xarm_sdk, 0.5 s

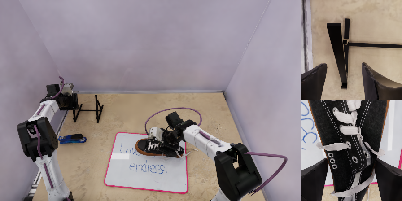R 288 -122 74, 6 43 -90, 99 -15 0, 71. L 561 464 78, 67 1 -74, 3 -100 2, 55. Camera -60 -42 876, 65 1 -76, 1 -100 -1
right.set_servo_cartesian([288.1, -121.6, 73.5, -179.9, -25.6, 81.6])
right.set_gripper_position(677)
left.set_servo_cartesian([561.2, 463.9, 78.2, 178.8, -41.9, 2.4])
left.set_gripper_position(526)

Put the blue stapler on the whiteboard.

right.set_servo_cartesian([291.7, -119.7, 63.8, -180.4, -24.2, 81.5])
right.set_gripper_position(280)
left.set_servo_cartesian([509.0, 460.2, 135.1, 184.3, -38.8, -17.3])
left.set_gripper_position(525)
